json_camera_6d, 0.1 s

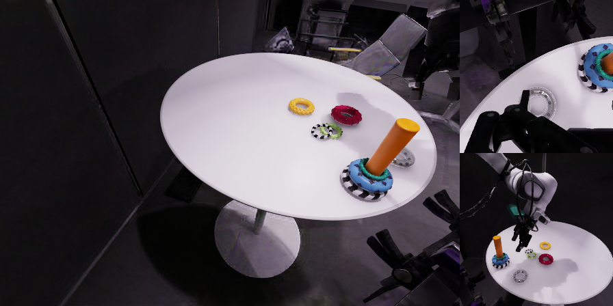R 443 -113 483, 1 96 28, -99 4 -11, 88. Camera 444, 3 -70 -72
{"arm": {"position": [0.443, -0.113, 0.483], "rotation": [0.114, 0.274, -0.955, -0.993, 0.039, -0.107], "gripper": 0.088}}

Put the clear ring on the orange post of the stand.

{"arm": {"position": [0.451, -0.104, 0.521], "rotation": [0.095, 0.142, -0.985, -0.995, 0.010, -0.095], "gripper": 0.088}}
